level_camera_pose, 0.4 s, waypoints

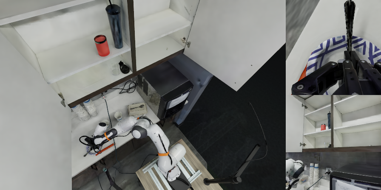R -524 1476 318, -43 77 -47, -80 -9 59, 7. Camera 1530, 0 83 56, 100 0 0
R369869330457577453420491559007

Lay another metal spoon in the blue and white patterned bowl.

R368872330457578455420490559000
